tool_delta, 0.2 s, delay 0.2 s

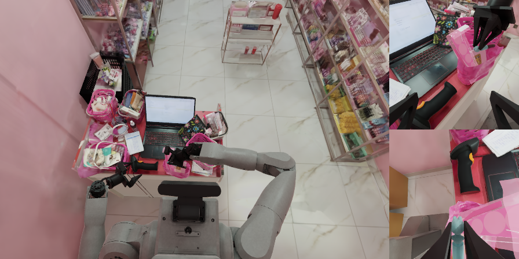R -121 1134 392, -68 73 -6, 12 19 98, 16. L -303 1079 327, 68 43 59, 65 0 -76, 89. Camera 1318, 2 88 48, 100 -2 0

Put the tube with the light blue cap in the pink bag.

R466501534499502500493 L500500500500500500500
